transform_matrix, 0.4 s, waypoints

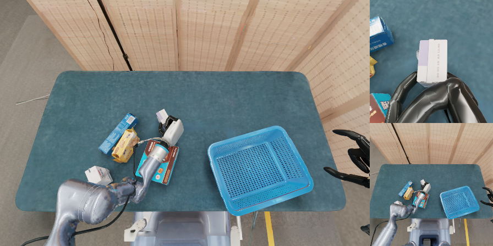R 360 -387 335, 44 66 -60, 71 16 69, 100, tips -26 71 136, -32 156 134, -34 78 85, -46 79 69, -62 78 62. L 537 81 74, 56 43 -71, 57 -82 -5, 40, tips 21 94 116, 39 128 134, 37 79 83, 48 81 66, 63 82 57. Camera 263 -12 733, 38 1 -92, 3 -100 1
right matrix: -0.554 0.708 0.439 0.360 0.730 0.159 0.664 -0.387 0.401 0.688 -0.605 0.335; gripper: 0.100; thumb: -0.026 0.071 0.136; index: -0.032 0.156 0.134; middle: -0.034 0.078 0.085; ring: -0.046 0.079 0.069; little: -0.062 0.078 0.062
left matrix: 0.598 0.575 0.559 0.537 0.381 -0.817 0.432 0.081 0.705 -0.046 -0.708 0.074; gripper: 0.040; thumb: 0.021 0.094 0.116; index: 0.039 0.128 0.134; middle: 0.037 0.079 0.083; ring: 0.048 0.081 0.066; little: 0.063 0.082 0.057

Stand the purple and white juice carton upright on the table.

right matrix: -0.554 0.708 0.439 0.360 0.730 0.159 0.664 -0.387 0.400 0.688 -0.605 0.334
left matrix: 0.594 0.578 0.559 0.530 0.382 -0.815 0.436 0.076 0.708 -0.046 -0.705 0.096; gripper: 0.069; thumb: 0.024 0.088 0.123; index: 0.039 0.138 0.134
